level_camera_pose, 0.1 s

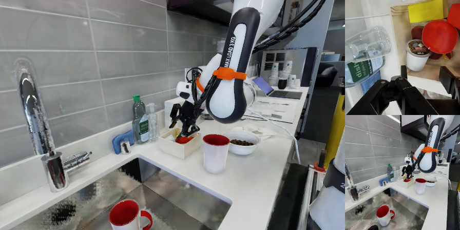R 3 278 618, -47 81 35, 53 57 -62, 50. Camera 372, -1 32 95, 100 4 0
R501569404453581535553557438050

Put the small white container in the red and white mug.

R497575407452581534553558438050
